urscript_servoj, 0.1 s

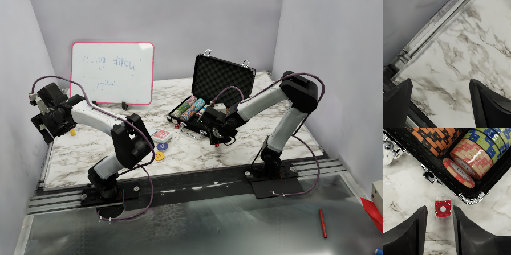R joints 63 73 29 -19 42 51, 190 -131 36, 74 0 -67, 1 -100 1, 27. L joints 46 46 44 -39 1 0, 167 478 169, 52 54 -66, 71 -70 -1, 61. Camera -797 143 928, 77 -13 -63, -17 -99 0
servoj([1.0997, 1.2815, 0.5119, -0.3327, 0.7287, 0.8827]) # right
rq_move(175) # right
servoj([0.8015, 0.7969, 0.7689, -0.6792, 0.0145, 0.0010]) # left
rq_move(73) # left

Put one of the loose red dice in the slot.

servoj([1.0983, 1.2840, 0.4917, -0.3157, 0.7059, 0.8710]) # right
rq_move(71) # left
